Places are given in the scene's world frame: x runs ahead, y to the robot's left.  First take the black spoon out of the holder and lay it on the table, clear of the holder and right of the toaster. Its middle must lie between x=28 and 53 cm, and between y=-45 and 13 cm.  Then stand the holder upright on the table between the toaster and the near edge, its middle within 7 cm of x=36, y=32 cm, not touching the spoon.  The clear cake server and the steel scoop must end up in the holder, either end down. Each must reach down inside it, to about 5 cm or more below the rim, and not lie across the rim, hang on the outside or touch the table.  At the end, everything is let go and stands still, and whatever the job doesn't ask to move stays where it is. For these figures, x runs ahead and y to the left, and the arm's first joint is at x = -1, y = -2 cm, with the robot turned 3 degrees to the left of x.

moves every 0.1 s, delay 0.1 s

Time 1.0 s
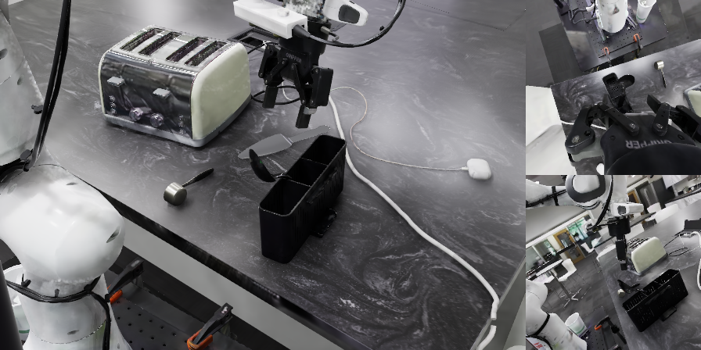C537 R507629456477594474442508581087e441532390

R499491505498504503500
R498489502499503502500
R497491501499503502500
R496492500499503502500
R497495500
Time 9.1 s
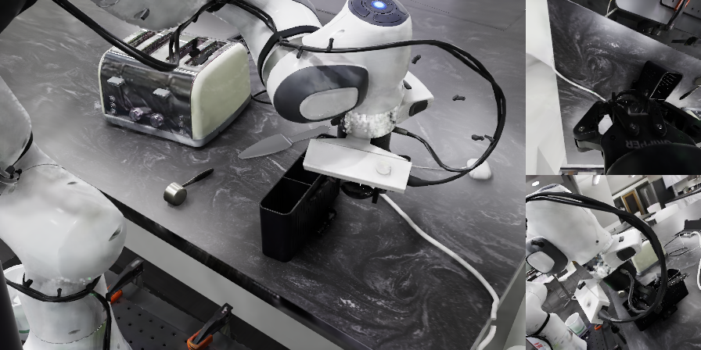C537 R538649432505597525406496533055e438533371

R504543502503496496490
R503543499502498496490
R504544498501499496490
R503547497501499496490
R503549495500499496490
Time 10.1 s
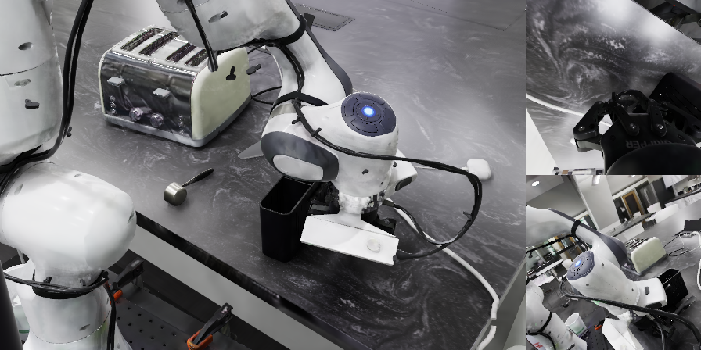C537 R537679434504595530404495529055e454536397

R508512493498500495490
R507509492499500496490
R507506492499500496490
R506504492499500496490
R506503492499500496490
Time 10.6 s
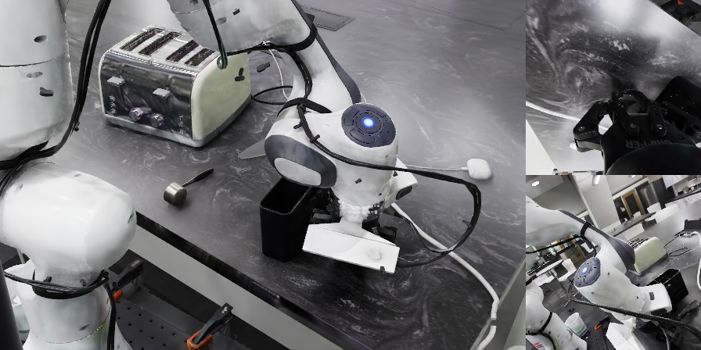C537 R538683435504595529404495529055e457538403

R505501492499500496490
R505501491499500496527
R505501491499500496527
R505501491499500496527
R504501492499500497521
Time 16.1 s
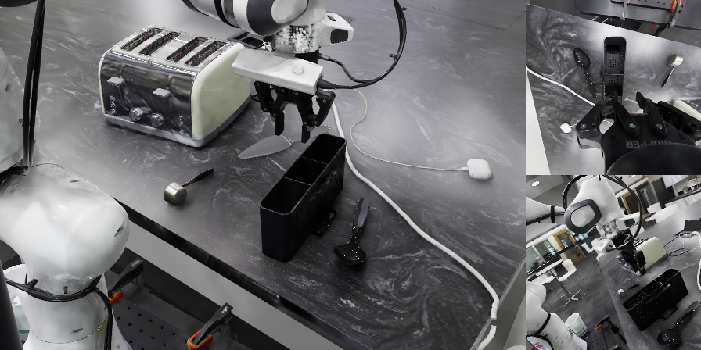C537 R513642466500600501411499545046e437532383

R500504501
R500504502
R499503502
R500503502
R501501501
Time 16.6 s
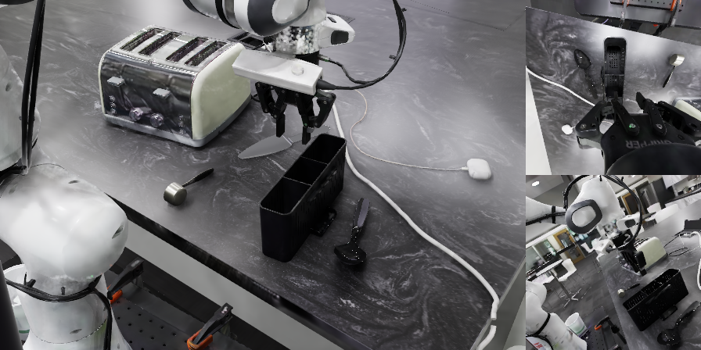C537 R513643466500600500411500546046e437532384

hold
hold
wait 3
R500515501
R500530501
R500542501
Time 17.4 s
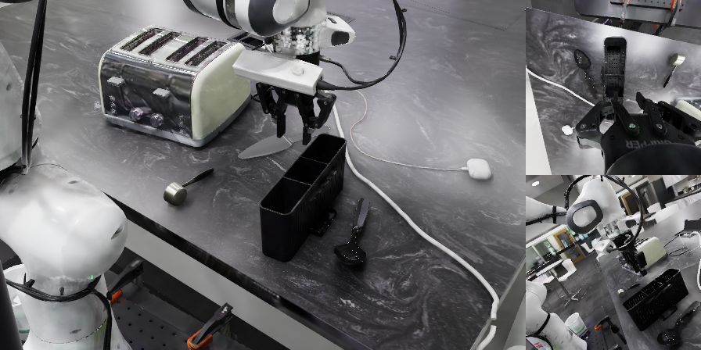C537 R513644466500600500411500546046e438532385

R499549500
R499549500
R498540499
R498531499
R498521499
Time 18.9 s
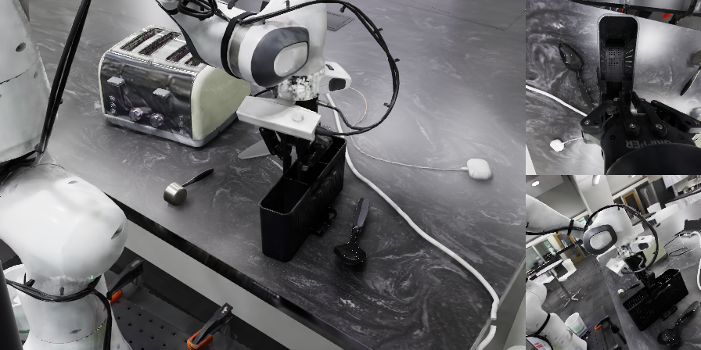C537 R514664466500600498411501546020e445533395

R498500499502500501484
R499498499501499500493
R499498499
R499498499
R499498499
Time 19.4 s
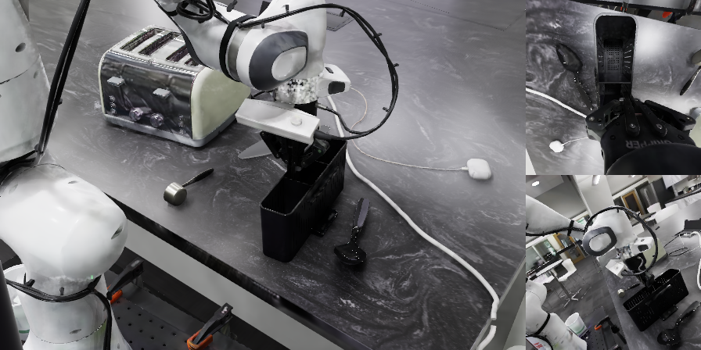C537 R513665466500600500412500547004e445533395

R499498499
hold
hold
hold
R500480501
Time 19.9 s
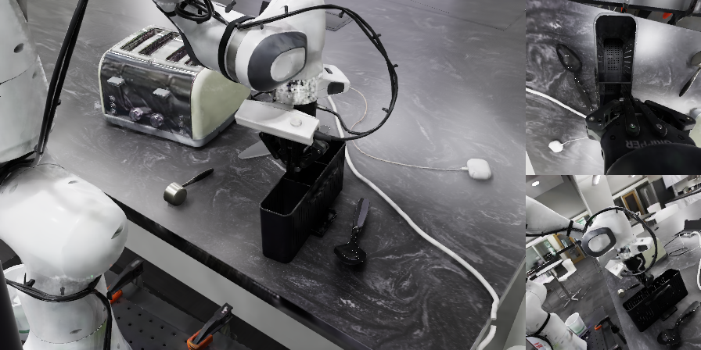C537 R513665466500600500411500546004e444533394

R501461501
R501444500
R501433499
R501448498
R501467497
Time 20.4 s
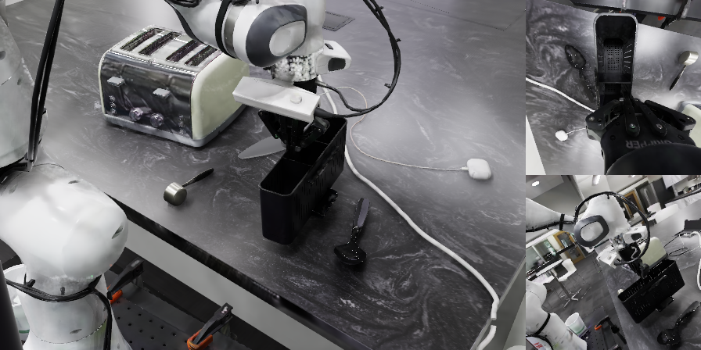C537 R513652467500600502411499546004e440532388

R501486497497501501496
R502496497496501501496
R503499498496501501496
R503499498496501501496
R504499499496501501496
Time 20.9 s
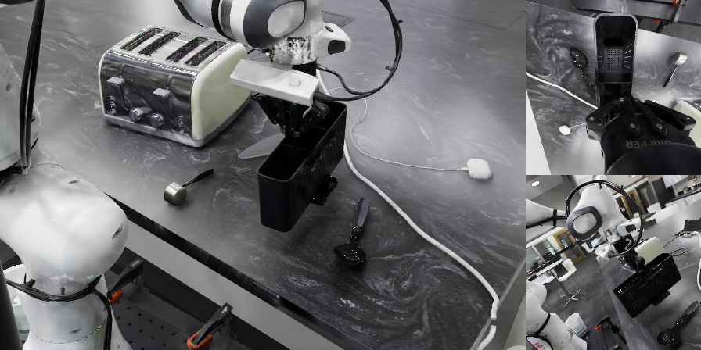C537 R512646466500600503411499546004e437532384

R505498501497501500496
R505499502
R503500502
hold
hold
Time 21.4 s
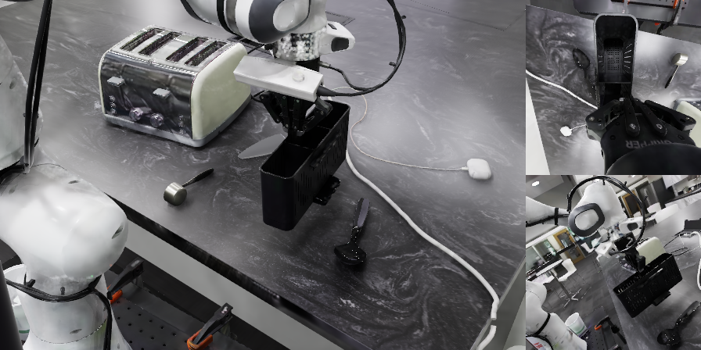C537 R513646466500600500411500546004e438532385

hold
hold
hold
hold
hold
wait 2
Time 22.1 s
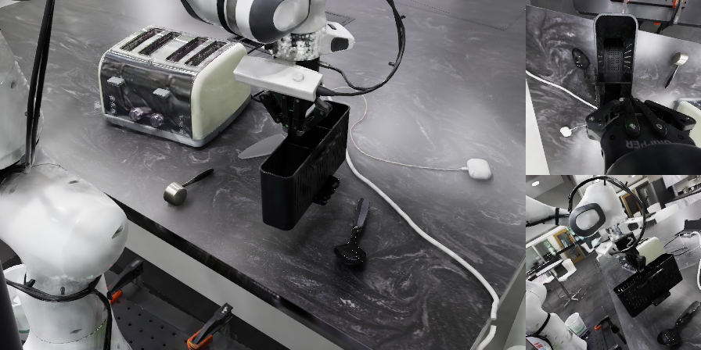C537 R513646466500600499411500546004e438532385

hold
R485500499500492500496
R471500500500483500496
R457500500501476500496
R448500499501472500496
R445500498502470500496
R445500496502469500496
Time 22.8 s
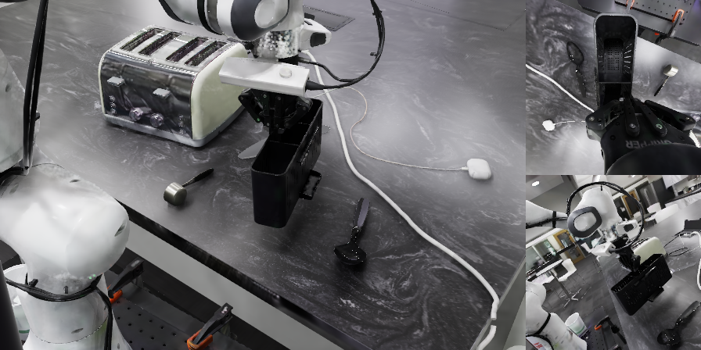C537 R503646468500600498404501528004e435532382

R445500497502469500496
R446500497502469501496
R460500497502477501496
R460500498502478501496
R458500499502476501496
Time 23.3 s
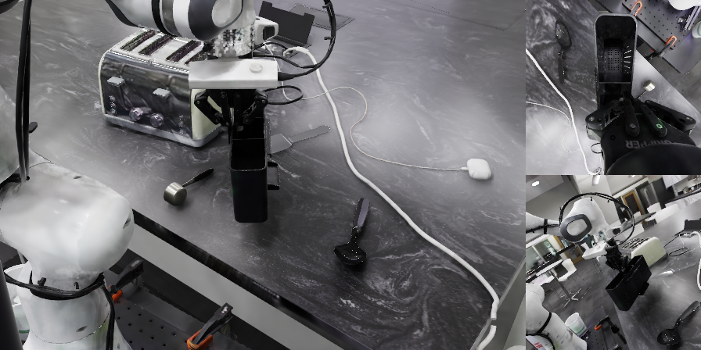C537 R485646468501600498400501495004e430533374

R464501499502480501496
R460501501502479501496
R457501502502477502496
R462500502502480502496
R458500504502479502496
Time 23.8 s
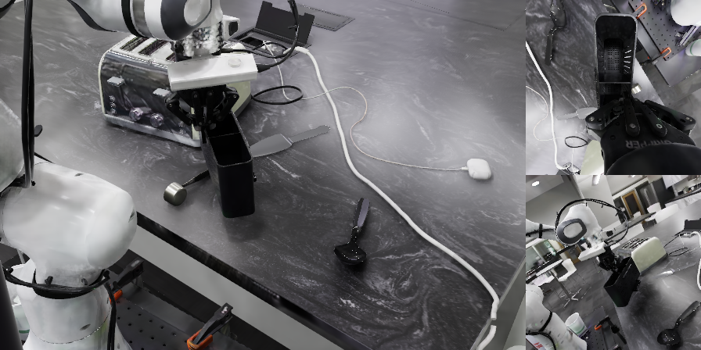C537 R472646469502600498404501470004e428533369

R454500506502478503496
R457501506502480503496
R454501508502480503496
R453501509502480503496
R452501510502480504496
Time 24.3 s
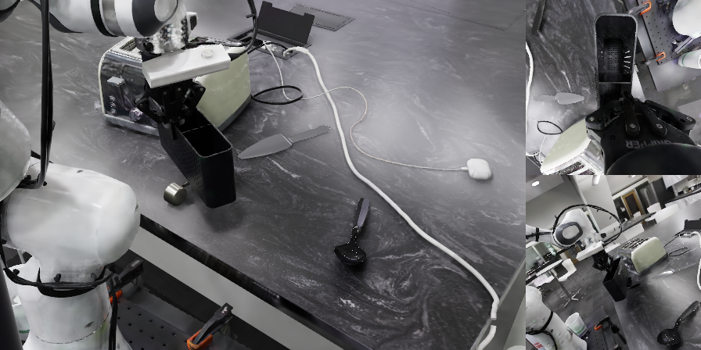C537 R458646472503600498414501449004e428534367

R451501513502481504496
R451501516502481504496
R451501519502482503496
R461501518502486503496
R462501524502488503496
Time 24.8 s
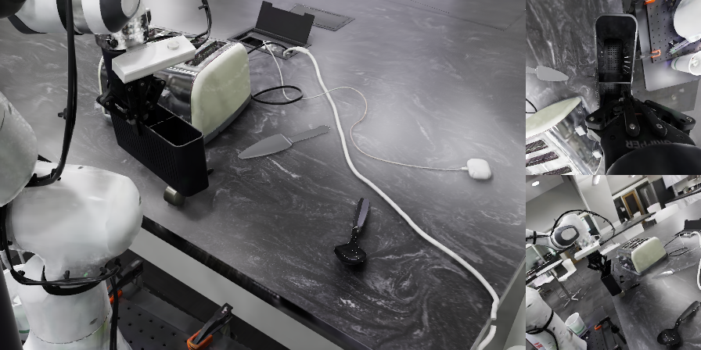C537 R441646476503600498427501432004e429534367

R462502530502489504496
R458502535502490504496
R465503533502491504496
R464504535501492504496
R462505537501493504496
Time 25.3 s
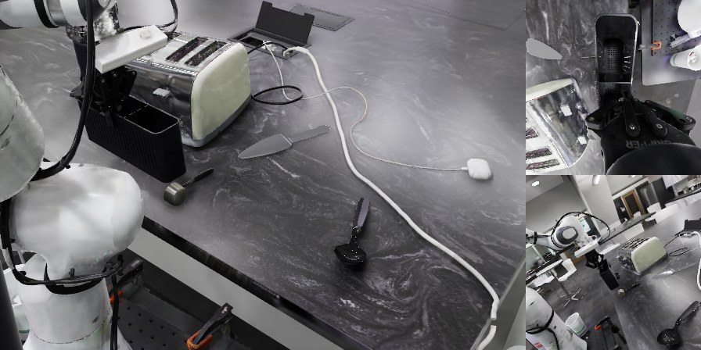C537 R429645482504600499435501424004e429533373

R458505540502494504496
R463505535502495504496
R464513534502496504496
R465521533501496504496
R466526533501497504496
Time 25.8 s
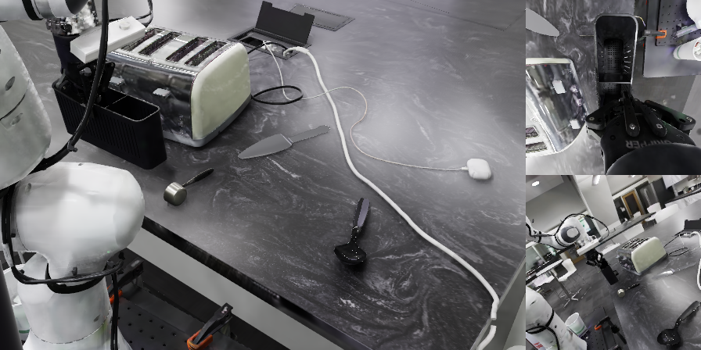C537 R417646491503600499442501419004e429532383

R473531527501498504496
R481532522501499503496
R489530516502500503496
R493522513
R495518511
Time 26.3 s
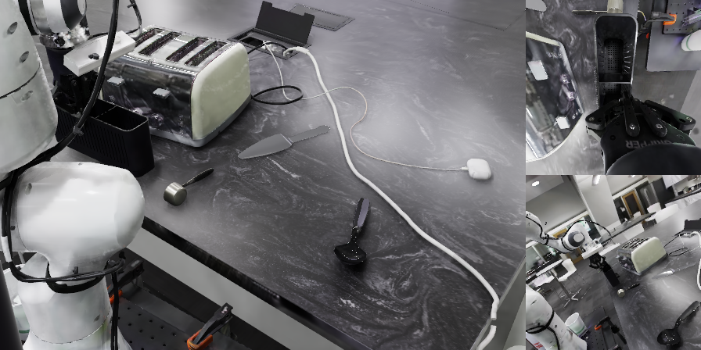C537 R410656496501600498444499417004e429533394

R496515509
R497514508
R497512507
R497513506
R498513506
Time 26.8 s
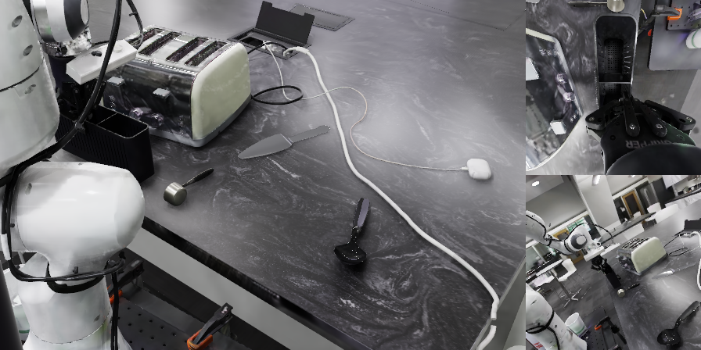C537 R409660497500600498443498418004e429533398

R498512505
R498511505
R498510504
R498509504
R498509504
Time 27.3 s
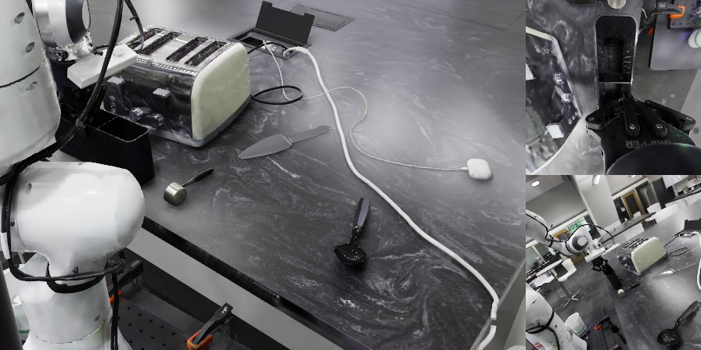C537 R409662498500600498444498418004e429534400

R498508503
R499507503
R499506503503500500536
R499506503503500500536
R499506503503500500535
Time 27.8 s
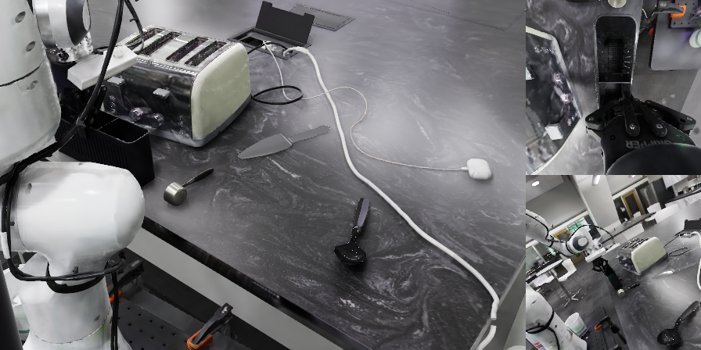C537 R409663498500600498444499417009e429534401

R499506501502500501526
R499506499501500500517
R499505499500500500509
R499503499
hold
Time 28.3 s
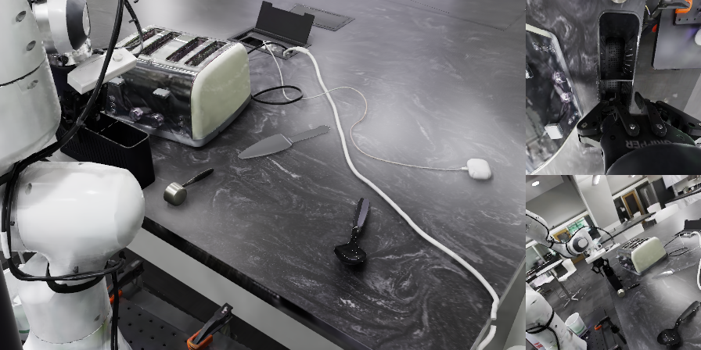C537 R409664498500600500444500417040e429534401

hold
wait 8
R503476500499501500500
R504453500499502500500
R516446499495509500500
R526447497492516500500
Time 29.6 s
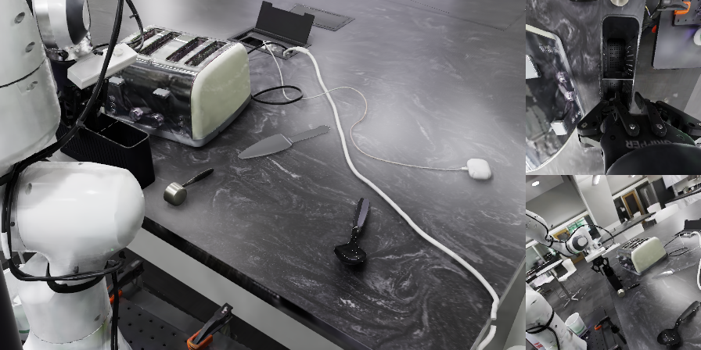C537 R410660499501600500442501418040e429533400

R533464495490521500500
R537480495488523500500
R537492495487524501500
R537496497487525501500
R536498499487525500500
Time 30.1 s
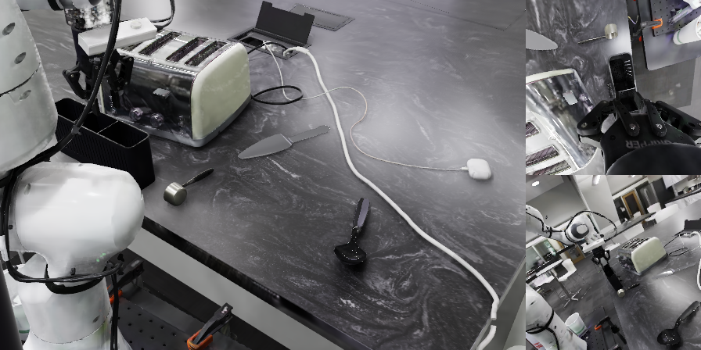C537 R423649499502600490423495436040e431533396

R535498501486525500500
R535498501486525500500
R536498502486524500500
R537498502486524500500
R537497502487524500500
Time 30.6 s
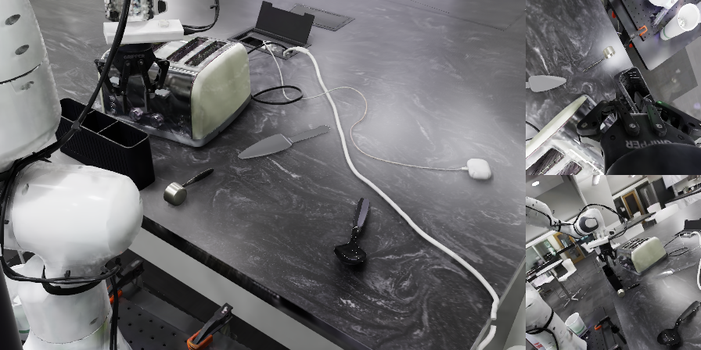C537 R438649498498597477407490465040e434534404

R536497503487524500500
R536496503487525501500
R535496502486525501500
R535496503486525501500
R533497504487525502500
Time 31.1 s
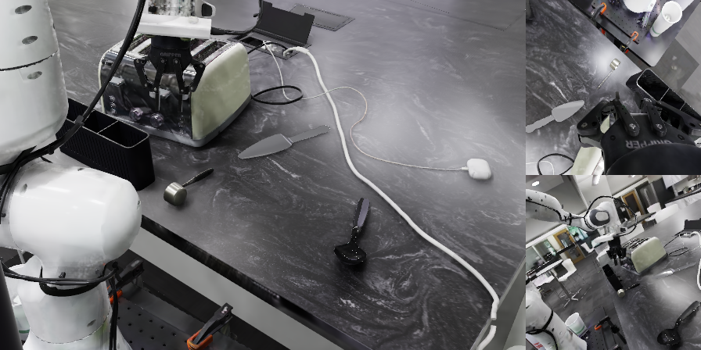C537 R454648498491594466401490498040e439537412

R532497504487525502500
R531497505487525503500
R531496505488525503500
R530497506488525504500
R530499506488526504500
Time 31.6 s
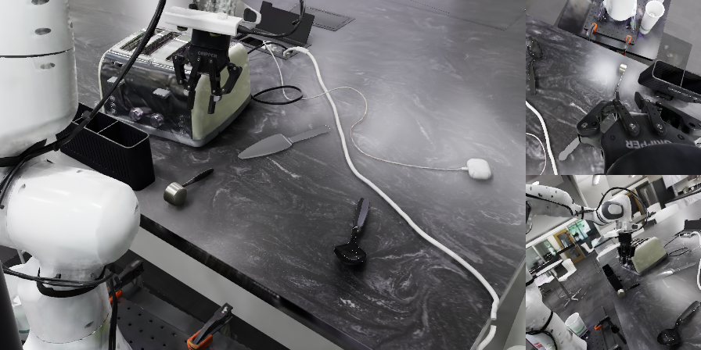C537 R469648498482589458405495530040e445542421

R528509508488526504500
R525518510489524504500
R515517510491518504500
R504520510493511504500
R495519510496507505500
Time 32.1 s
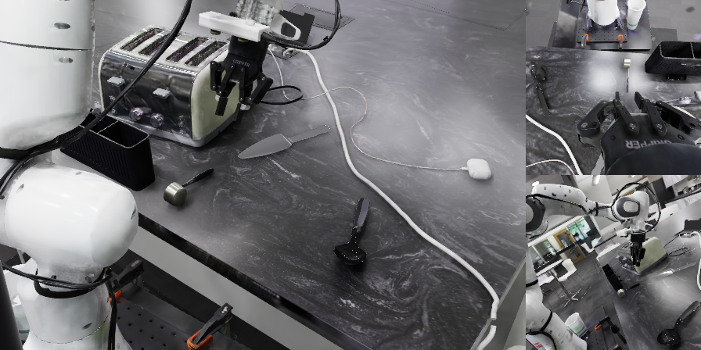C537 R482654499471585455417501555040e452549430

R490517509497504505500
R490514508498503505500
R491512508499503504500
R491510509500503504500
R492509509501502504500
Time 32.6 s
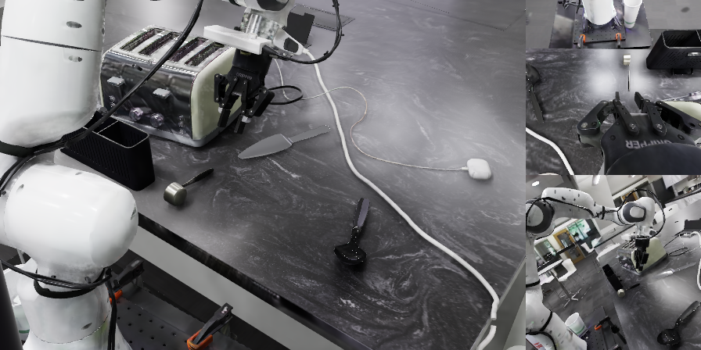C537 R482660500469582453419503559040e454553435

R492509509501502503500
R492510510501502503500
R492510510501502503500
R492508509501502504500
R492505509502502504500
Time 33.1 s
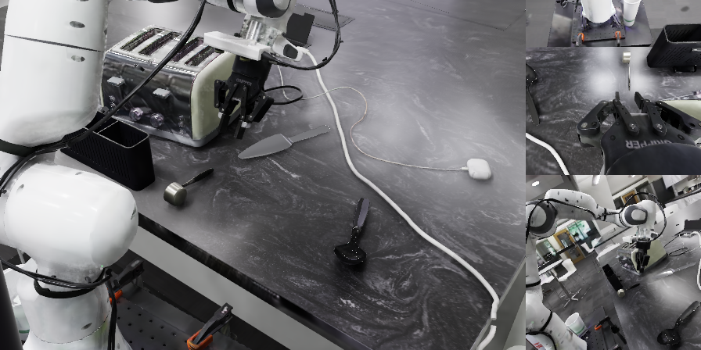C537 R481664500469582452419503559040e455554436

R492502509502502504500
R493500508502502503500
R493500508502502503500
R493500507502502503500
R494500506501501503500
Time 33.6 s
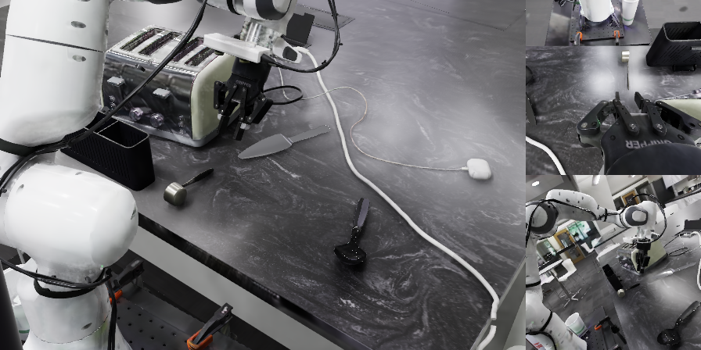C537 R481665501467582453420502560040e455555437

R496500504
R498500502
hold
hold
hold
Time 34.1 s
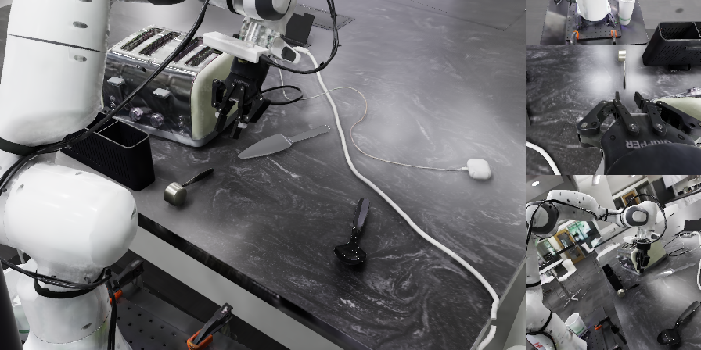C537 R479665503466582455420500561040e455555437

R500499498
R499498498
R499499498
R499499498
R499499499
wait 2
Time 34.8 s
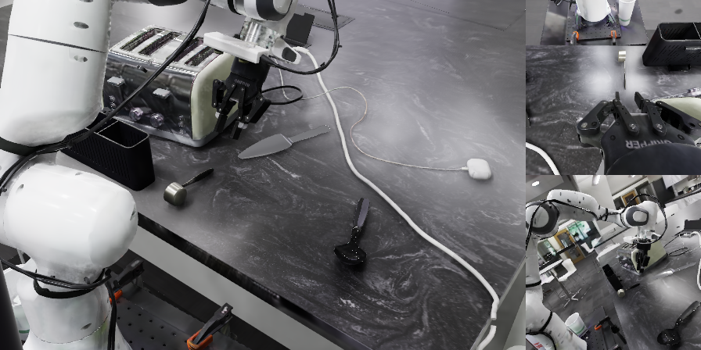C537 R479665502465582454421500561040e456556437

hold
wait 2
R492512496
R484524491
R477534488
R476541484
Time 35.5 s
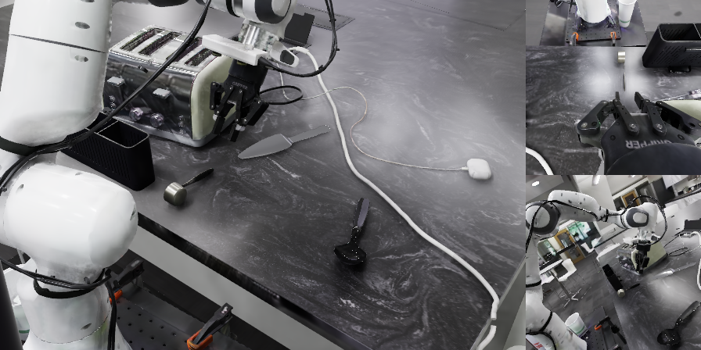C537 R477667501464581453420500560040e456556438

R477543481
R482536481502501498500
R487528483502501498500
R491519488503502498500
R494513491503501498500
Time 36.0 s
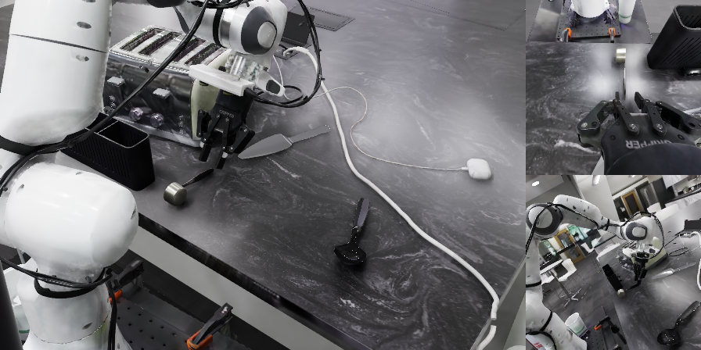C537 R471680496464580451420500560040e455557439

R495509494503501498500
R496507495503501498500
R496505496503501498500
R497504497503501498500
R497503497503501498500
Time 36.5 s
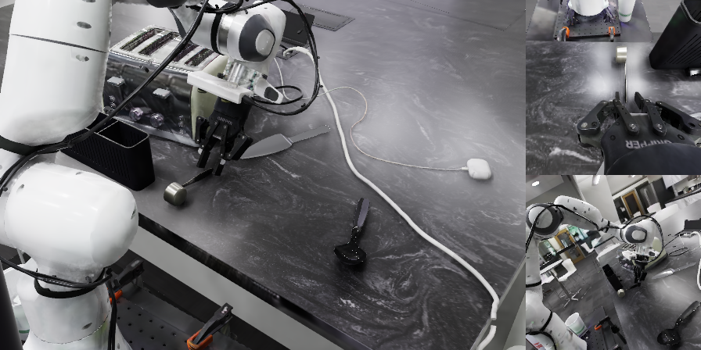C537 R470682494464580452420500560040e455557439

R498503497503501498500
R498503497503501498500
R497501497503500498500
R498499497502500498460
R498497497501500499460
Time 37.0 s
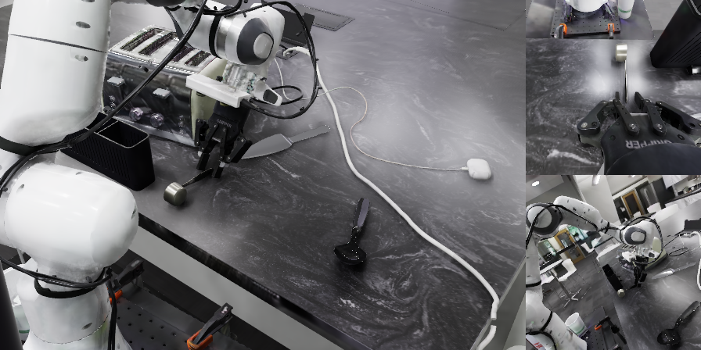C537 R469684494464581454420500561038e454556438

R500497498501500499463
R501498499500500499472
R502500500500500500481
R502501500499500500491
R502502500499500500495
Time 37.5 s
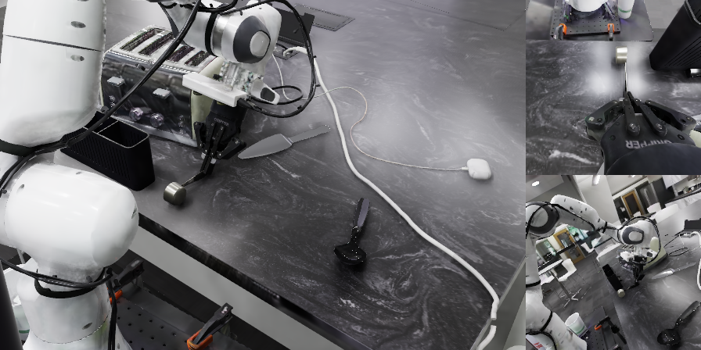C537 R469683494465582455420499560005e453554436

R502502501499500500495
R501502501499500500495
R501502501
R501502501
R501502501
R501502501
R500488497
R499475494
R497454491503497500495
R495434489507493501495
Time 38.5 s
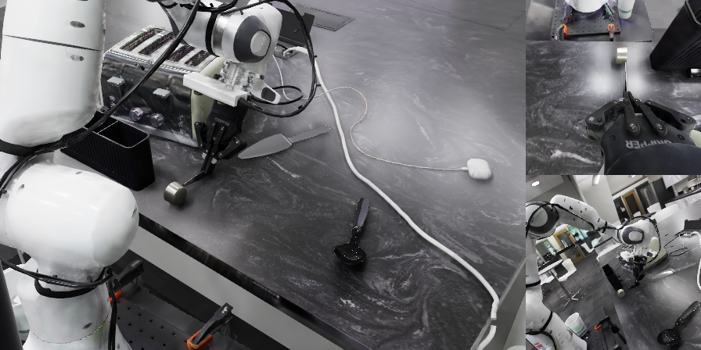C537 R469681493465582455420500561005e453553435

R492421484512489501495
R490416478515485502495
R488417472516483502495
R487420470517482502495
R486424469517481501495
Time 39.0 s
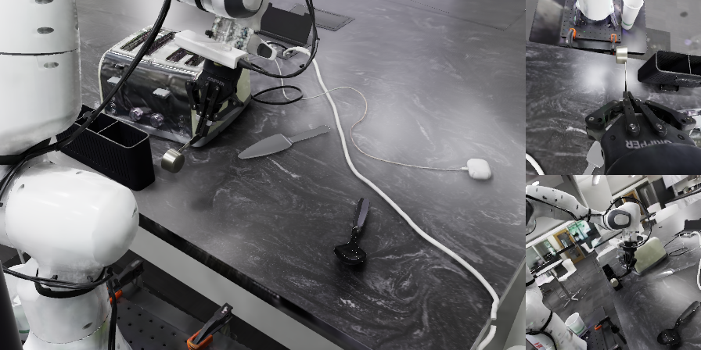C537 R468656493468587464414489550005e447542419

R486426469517481501495
R486427470517481501495
R487428471518481501495
R490449475513486500495
R492471480507491500495
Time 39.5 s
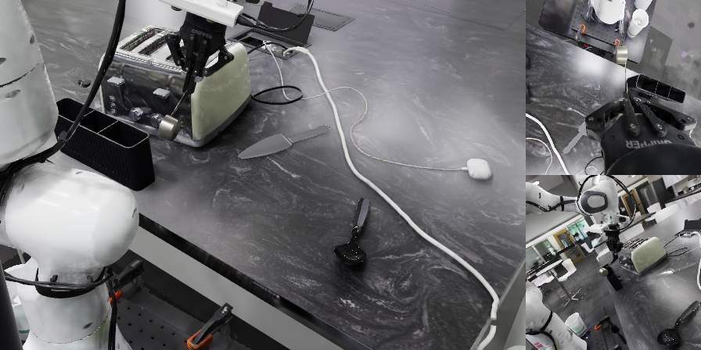C537 R464629487471593477406478528005e439533397

R495490484503495500495
R497500488500496500495
R498502491500497500495
R499500493
R500498494
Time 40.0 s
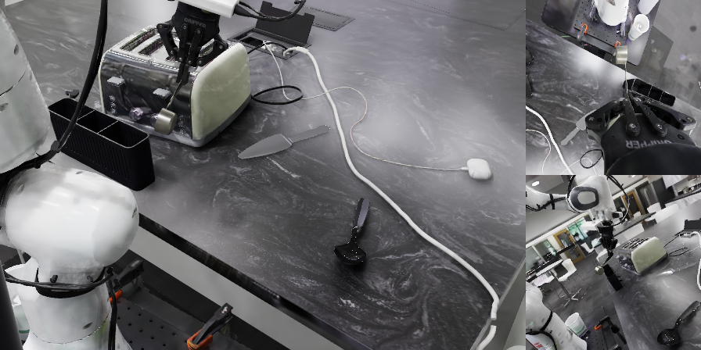C537 R463625484472594480405476522005e437532390

R500497496
R500497497
R501498497
R501499498
hold
